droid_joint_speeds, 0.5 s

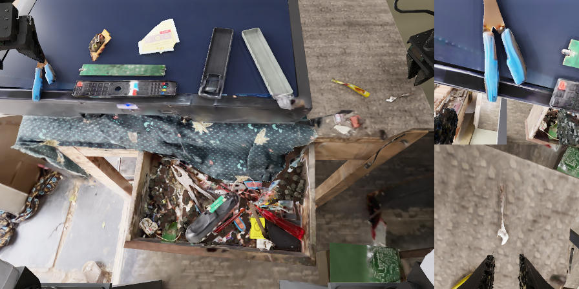R joints -15 135 126 -77 8 58, 453 -449 84, 3 -16 -99, -96 -28 2, 21. L joints 7 116 122 -87 0 -3, 409 364 198, 16 3 -99, 17 -98 0, 75. Camera 59 -2 550, 44 1 -90, 0 -100 -1

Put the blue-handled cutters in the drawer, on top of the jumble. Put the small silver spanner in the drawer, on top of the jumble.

[-0.03, 0.11, -0.18, 0.29, -0.01, -0.09, 0.77, 0.02, 0.00, -0.39, 0.40, 0.01, 0.03, 0.19]
